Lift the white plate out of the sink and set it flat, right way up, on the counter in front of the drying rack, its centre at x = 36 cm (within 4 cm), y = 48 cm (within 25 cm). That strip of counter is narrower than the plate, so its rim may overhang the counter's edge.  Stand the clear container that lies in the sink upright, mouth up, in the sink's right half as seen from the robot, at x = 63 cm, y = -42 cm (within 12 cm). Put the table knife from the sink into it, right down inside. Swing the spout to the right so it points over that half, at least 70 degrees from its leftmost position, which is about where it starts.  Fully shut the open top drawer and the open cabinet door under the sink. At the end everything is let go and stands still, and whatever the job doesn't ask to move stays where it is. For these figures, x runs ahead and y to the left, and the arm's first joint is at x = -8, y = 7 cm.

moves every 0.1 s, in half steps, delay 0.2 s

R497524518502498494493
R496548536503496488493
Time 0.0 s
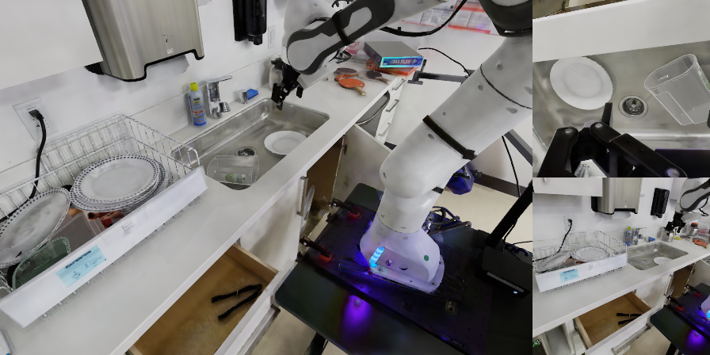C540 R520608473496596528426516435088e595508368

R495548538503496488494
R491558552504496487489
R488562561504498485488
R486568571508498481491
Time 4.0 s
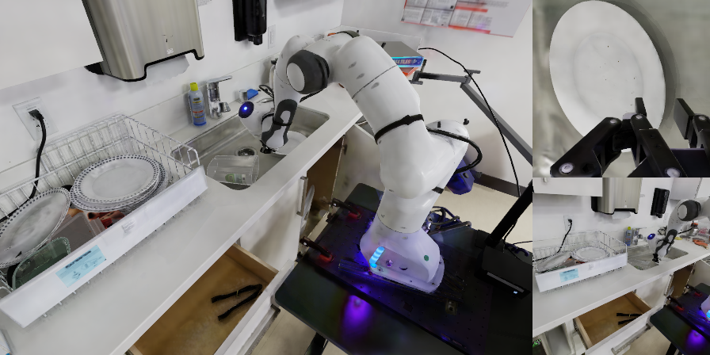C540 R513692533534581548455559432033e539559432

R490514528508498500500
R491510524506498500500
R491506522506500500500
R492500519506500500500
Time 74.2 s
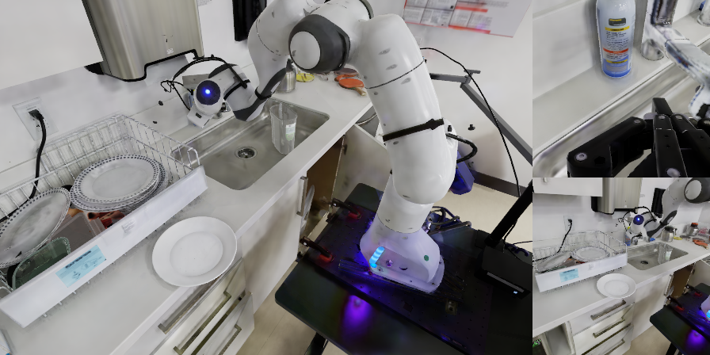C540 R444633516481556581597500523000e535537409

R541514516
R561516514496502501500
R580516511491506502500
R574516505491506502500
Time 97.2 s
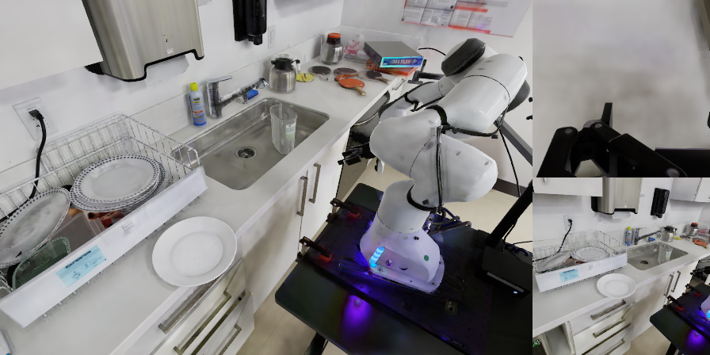C540 R586698518421554527459485410089e641568430

hold
hold
hold
hold
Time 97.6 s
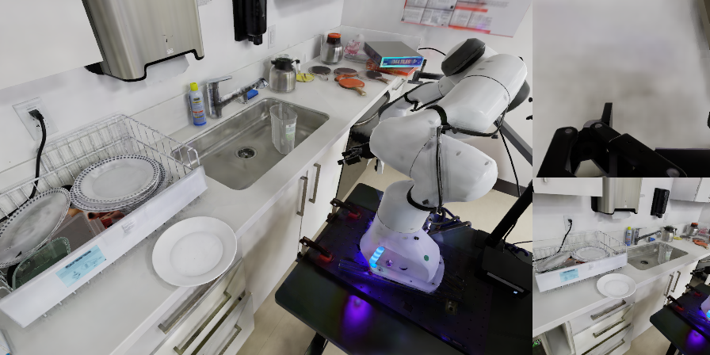C540 R585698518421554527459485410089e641568430

hold
hold
hold
hold
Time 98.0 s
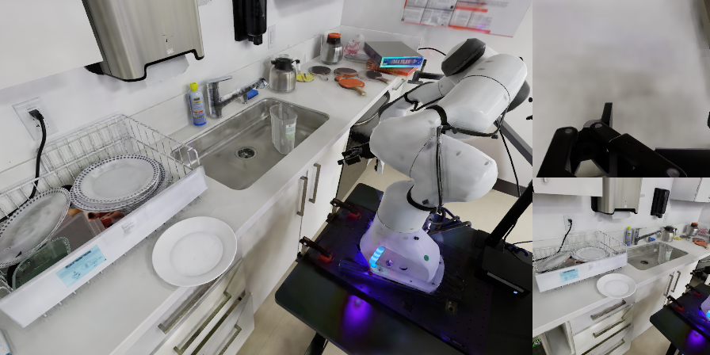C540 R585698518420554527459485410089e641568430

hold
hold
hold
hold
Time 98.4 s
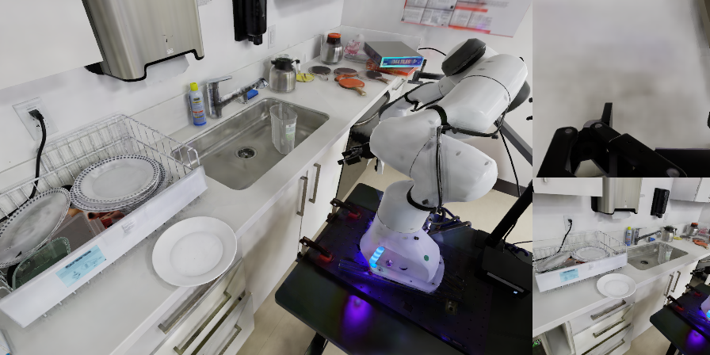C540 R585698518420554527459485410089e642568430

done
